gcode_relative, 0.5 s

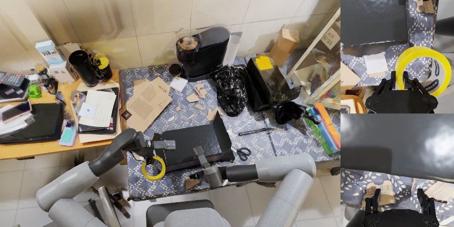R 307 -101 40, 26 10 -96, 27 -96 -3, 72. L 367 122 197, 0 -20 -98, -100 0 0, 15. Camera 79 48 1250, 44 -2 -90, -9 -100 -2

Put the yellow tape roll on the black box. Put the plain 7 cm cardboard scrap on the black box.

T1 G91 G1 X-9.3 Y-134.6 Z1.6 A-5.6 B7.3 C-1.8 S72.4
T2 G91 G1 X76.2 Y-103.9 Z-15.2 A-0.5 B-0.1 C0.4 S0.0
